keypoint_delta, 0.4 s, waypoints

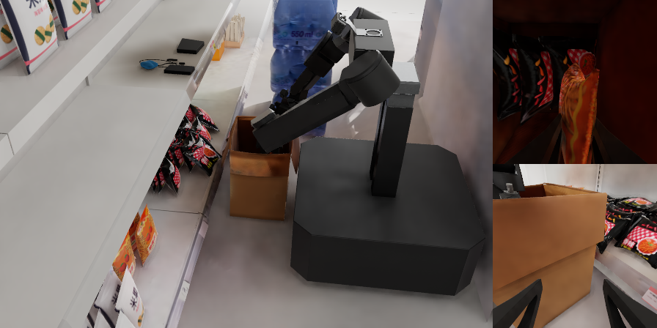R 111 1117 1960, -67 17 -72, -73 1 68, 64. L 98 1161 1734, 8 99 13, 99 -6 -14, 26. Camera 1371, 0 56 83, 100 0 0

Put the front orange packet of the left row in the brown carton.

R500500500503500497497500503 L499500500496500502505500500
